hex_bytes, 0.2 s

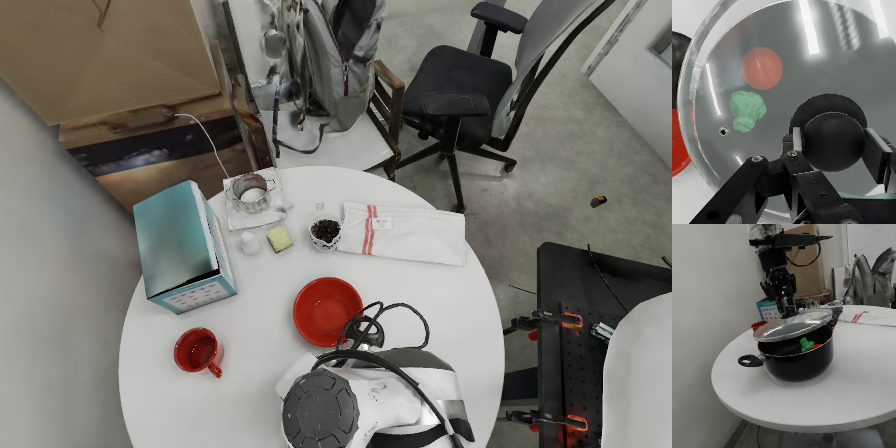R 27 687 -14, 13 99 -4, 5 -4 -100, 46. Camera 888, 0 89 46, 100 0 0

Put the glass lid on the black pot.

8087F58027FF7FE800F05
